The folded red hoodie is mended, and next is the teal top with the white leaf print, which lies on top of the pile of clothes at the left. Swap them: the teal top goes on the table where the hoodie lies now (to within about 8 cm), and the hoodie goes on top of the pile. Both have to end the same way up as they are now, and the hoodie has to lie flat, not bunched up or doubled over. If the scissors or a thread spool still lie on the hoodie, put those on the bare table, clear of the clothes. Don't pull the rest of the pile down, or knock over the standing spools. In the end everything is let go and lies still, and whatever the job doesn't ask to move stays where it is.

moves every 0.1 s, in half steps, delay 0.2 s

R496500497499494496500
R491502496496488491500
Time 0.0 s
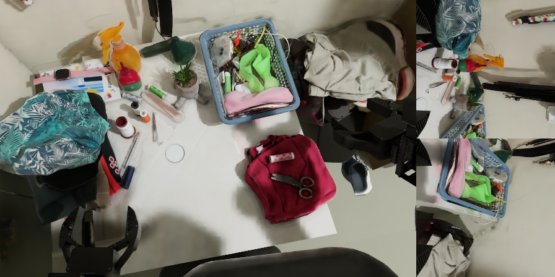C572 R575661319461556573589503545095e600649200 L448660271501525597600498500095e458612132

R481506490490476480500
R472504487487466473500
R466502484486456467500
R461504483483452462500
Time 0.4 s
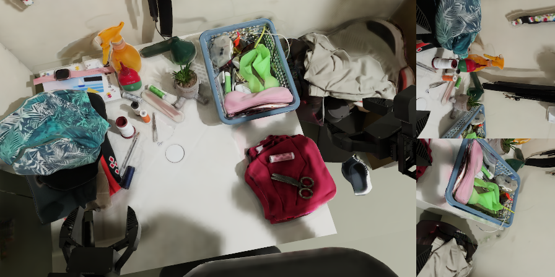C572 R572662317459564564583497556095e609645206 L448660271501525597600498500095e458612132

R461506481483450458500
R459508480483448458500
R458514472481448460500
R457516470481450460500
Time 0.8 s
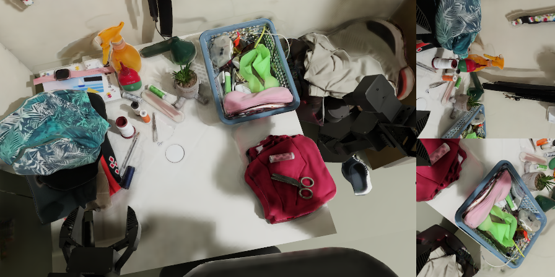C572 R564663313461582541556486582095e628630228 L448660271501525597600498500095e458612132

R452520463481450458500
R449524456482448456500e466392652
R448530450482446454500e435374665
R452534450483444448500e399360674
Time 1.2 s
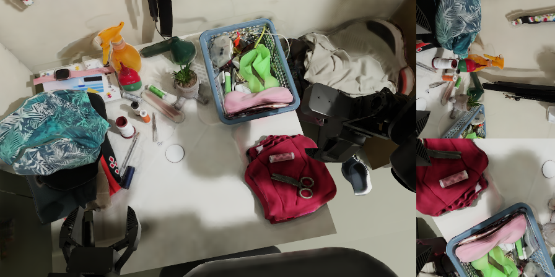C572 R554667306472595517522489597095e631612255 L448660271501525597600498500095e458612132

R461536456485450450500e386378654
R476536465490458455500e385400625
R494528487498476469500e419438573
R498516502502492488500
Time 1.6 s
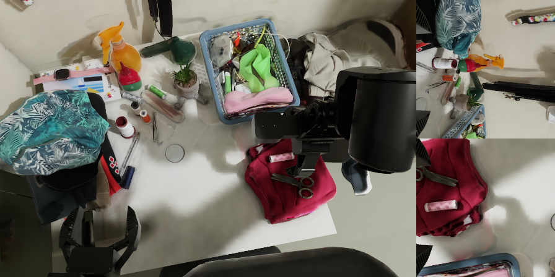C572 R543673296490600501492498600095e619598278 L448660271501525597600498500095e458612132

R498508500
R498504498
hold
hold
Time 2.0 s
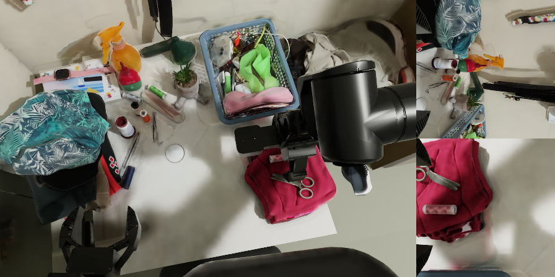C572 R542676295499600500484499599095e610592286 L448660271501525597600498500095e458612132

hold
R504510503500500500460
R507518505498500500460
R515532509498500500460
R518540512500500498465
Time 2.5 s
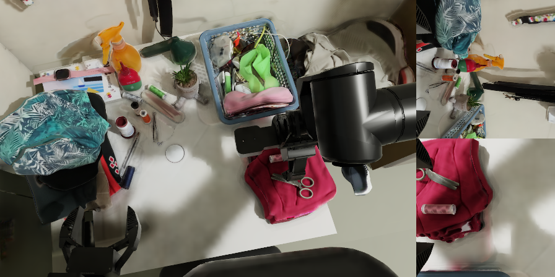C572 R542678295499600500484500599082e610592286 L448660271501525597600498500095e458612132

R521546508498500498480e504486499
R517546507498498500489e502486500
R517542509
R510540502
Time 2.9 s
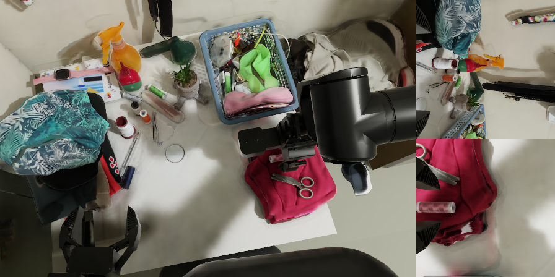C572 R545686297499600500483500599041e611591285 L448660271501525597600498500095e458612132

R504528499
R500516498
R498506500500500500462
R500502500500500500462
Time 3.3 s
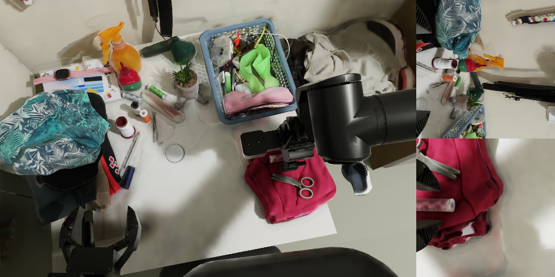C572 R547692298500600499483501599039e611592285 L448660271501525597600498500095e458612132

R500500500500500500472
R500500500500500500484
R500500500500500500484
R500500500500500500484
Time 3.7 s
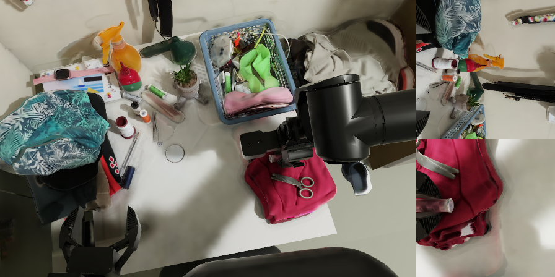C572 R547693298500600499483501599018e611592286 L448660271501525597600498500095e458612132

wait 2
R500488500
R500474502
R498446502e504458503
R497428504e506448501
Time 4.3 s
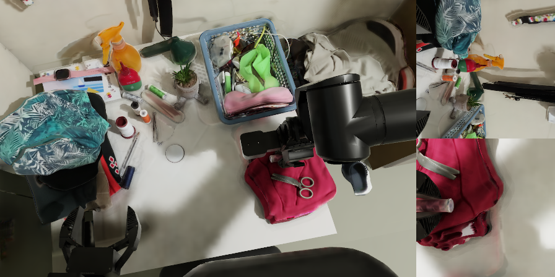C572 R547692298500600499483501599018e611591286 L448660271501525597600498500095e458612132

R498436510
R499454504
R500476500
R498490502
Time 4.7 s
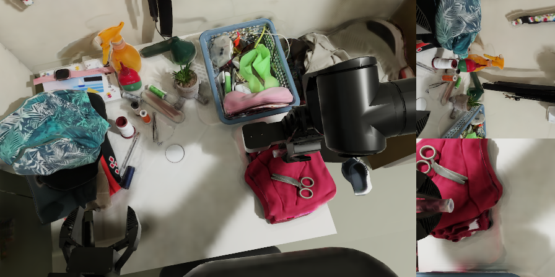C572 R547680298500600499483501599018e612584286 L448660271501525597600498500095e458612132

hold
hold
hold
R482500501
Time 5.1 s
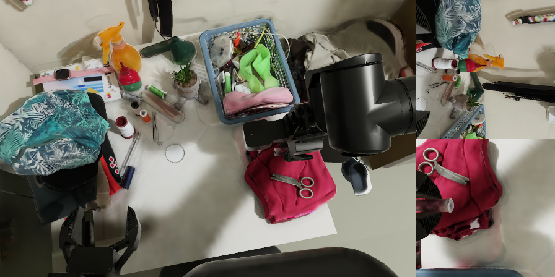C572 R547678298500600499483501599018e611583286 L448660271501525597600498500095e458612132

R465502502
R428508507502502500490
R401510508
R379510506500502502490e386528542
R378512510500504502490e382518533
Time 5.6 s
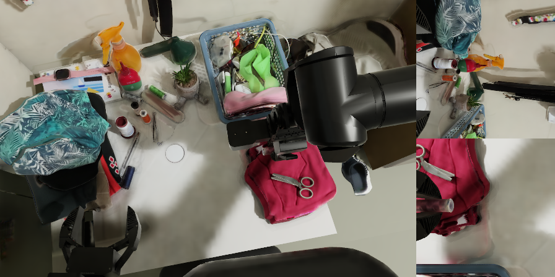C572 R537679299501600500484500599018e602587290 L448660271501525597600498500095e458612132

R383520515
R390530512500504500490
R403546508
R411558510
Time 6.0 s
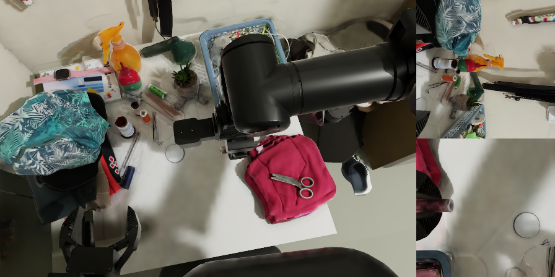C572 R512682301500600500485500599018e578593297 L448660271501525597600498500095e458612132

R440568505e430510493
R463570503e449510492
R488558510
R495548503
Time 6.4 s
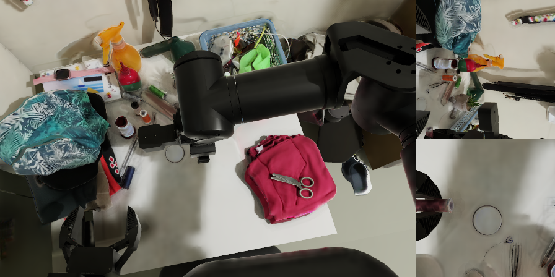C572 R495694302499600500486500599018e561598296 L448660271501525597600498500095e458612132

R500532498
R502520498
R500508500500500500522
R500502500500500500522
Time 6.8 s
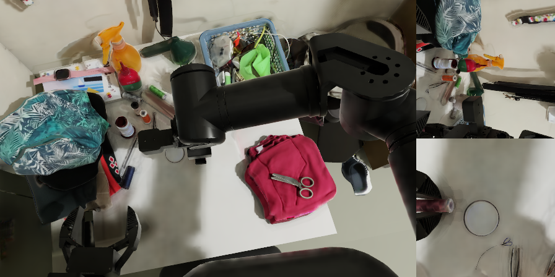C572 R494702302500600500487500599018e557600295 L448660271501525597600498500095e458612132

R500494500500500500518
R500488500500500500508e499482504
R502462500e507466507
R508440503
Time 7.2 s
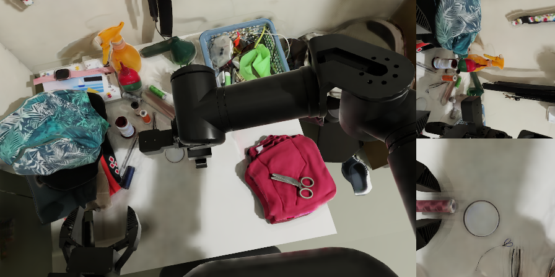C572 R494702302500600500487500599037e558600295 L448660271501525597600498500094e458612132

R520422500502504502500
R532416494502508502500
R558426484502514502524
R576436475502520502524e580472505
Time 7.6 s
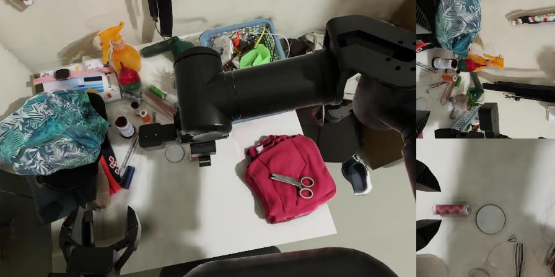C572 R498690301500600500489500599038e562594297 L448660271501525597600498500094e458612132

R593456470500524500518e593460501
R602466478502526498507
R609486469500530500500
R612498466500530500500
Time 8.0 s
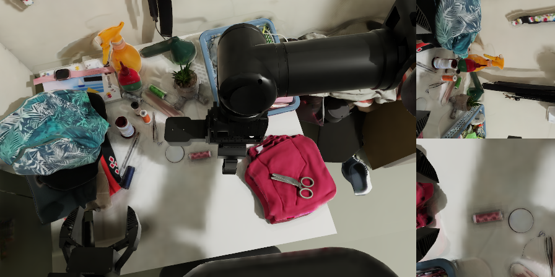C572 R514678295499600500505500600061e579588297 L448660271501525597600498500094e458612132

R617504461500530498500e617476459
R615504460500530498500e618482447
R608506465500526500500
R598510465498524500500
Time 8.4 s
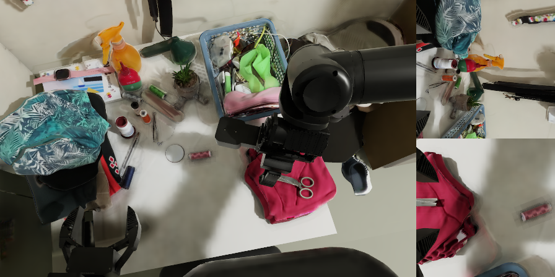C572 R537677289500600501527499596061e603584290 L448660271501525597600498500094e458612132

R566512474500516500500
R540512483500508500500
R518508493
R505504497
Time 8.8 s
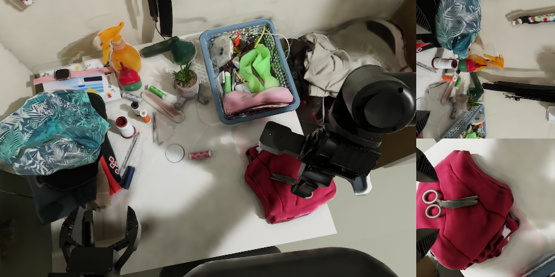C572 R554679283500600501541499591061e620585279 L448660271501525597600498500094e458612132

hold
hold
R498506498498496500473
R496512497498494500473
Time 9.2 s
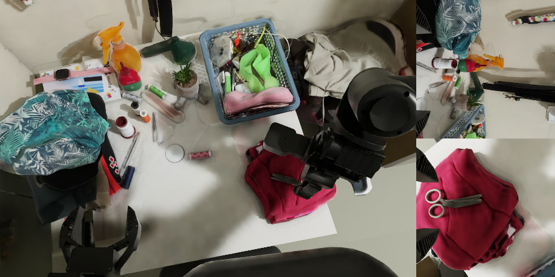C572 R555679283500600501541499591061e622585278 L448660271501525597600498500094e458612132

R494522501500492500479
R490528500500488500492
R490532498498486500500
R488534500498486500500
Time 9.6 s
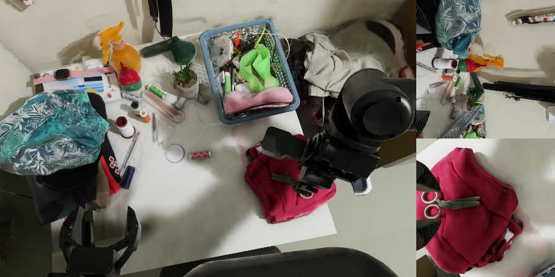C572 R554683283500600500536500593036e620587279 L448660271501525597600498500094e458612132

R492534501500490500500
R494534499
R498528498
R500520498
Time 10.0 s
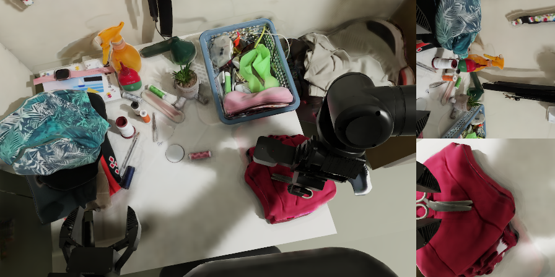C572 R552690283500600500528500596035e617591282 L448660271501525597600498500094e458612132

R500510500
R500504500e495492503
hold
hold
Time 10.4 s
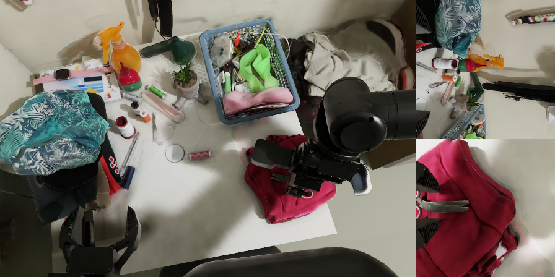C572 R552693282500600500528500596035e616592282 L448660271501525597600498500094e458612132

hold
hold
hold
hold
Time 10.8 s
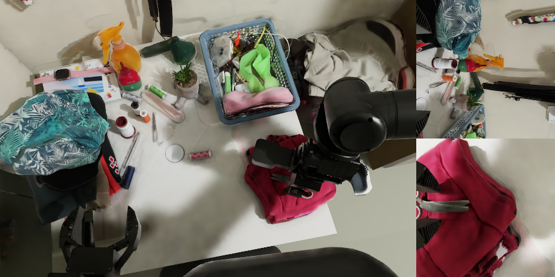C572 R552693283500600500528500596035e616591282 L448660271501525597600498500094e458612132

hold
R498504500
R498510500
R500514500
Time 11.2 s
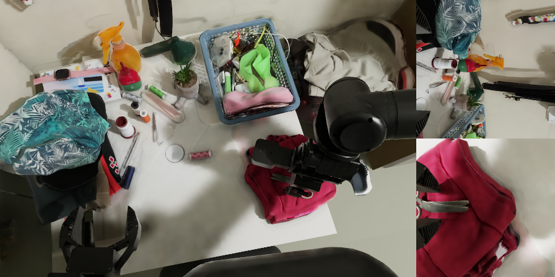C572 R552693283500600500528500596035e616592282 L448660271501525597600498500094e458612132

R502514500
R502510500
R500500500
R500500500
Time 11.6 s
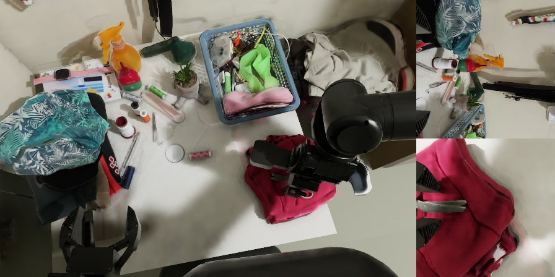C572 R552695283499600500528500596035e615592283 L448660271501525597600498500094e458612132

hold
hold
hold
hold
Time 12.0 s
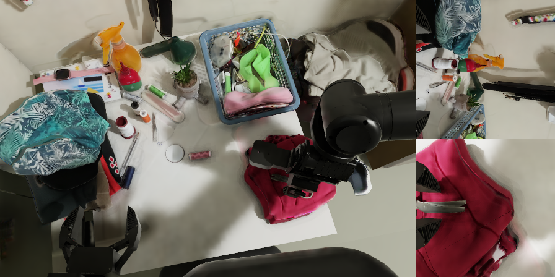C572 R551695283500600500528500596035e615592283 L448660271501525597600498500094e458612132

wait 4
R502500500500500500466
R500500500500500500465
R499498496500500502475
R501498496498500500486
R501498496498500500486
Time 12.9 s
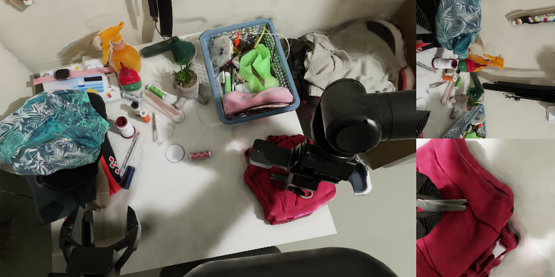C572 R552695283500600501528499596015e615592283 L448660271501525597600498500094e458612132

R499498496498498500486
R498484498
R500470498
R497446504
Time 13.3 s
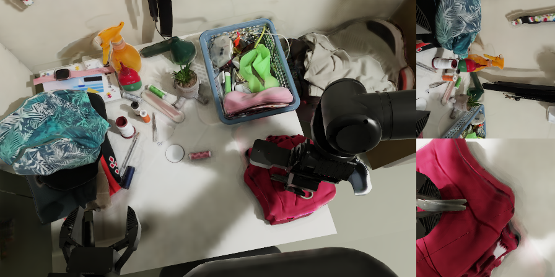C572 R552694283500600500528500596015e615592283 L448660271501525597600498500094e458612132

R497430508
R496438511
R498456510
R499478506
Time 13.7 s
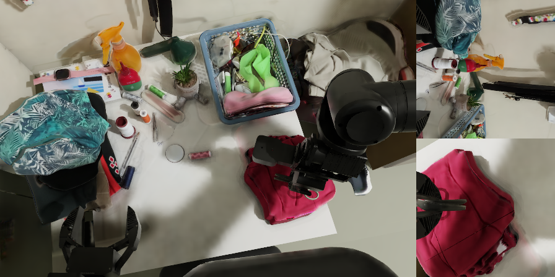C572 R552684282500600499528501596015e616587282 L448660271501525597600498500094e458612132

R497492506
R499496504
R499496504
R497496504
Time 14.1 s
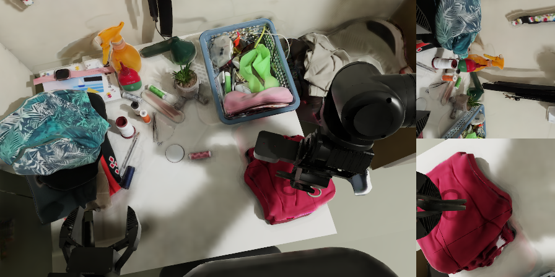C572 R552680282500600499528501596015e617585282 L448660271501525597600498500094e458612132

R498496502
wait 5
R484500507502496500490
R466500516502494500490
R433500532500486500490
R408500544500480500490
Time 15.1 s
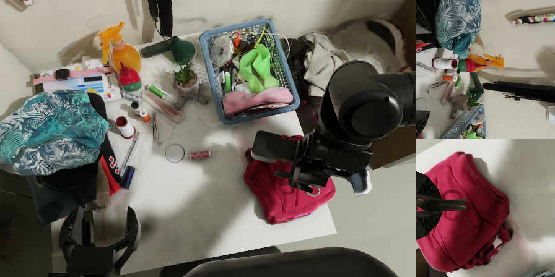C572 R550680283500600500526500597015e613584284 L448660271501525597600498500094e458612132

R395498552502476500490
R393500549500476500490
R391500551500476500490e386482532
R389500551502478500490e386476522
